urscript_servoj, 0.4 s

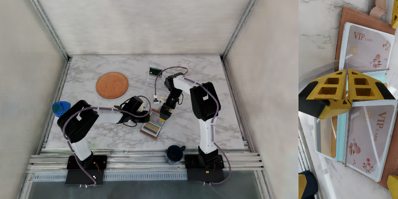R joints 24 121 85 -77 -33 -51, 244 -103 49, -52 37 -77, 73 -27 -62, 92. L joints -44 101 45 3 16 -38, 244 -13 16, 20 -61 -77, -27 -79 55, 0. Camera -173 -10 954, 51 -1 -86, -1 -100 1
servoj([0.4143, 2.1114, 1.4795, -1.3457, -0.5761, -0.8950]) # right
rq_move(2) # right
servoj([-0.7755, 1.7665, 0.7862, 0.0469, 0.2802, -0.6660]) # left
rq_move(255) # left

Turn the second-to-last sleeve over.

rq_move(0) # right
servoj([-0.7717, 1.7631, 0.8143, 0.0005, 0.2903, -0.6632]) # left
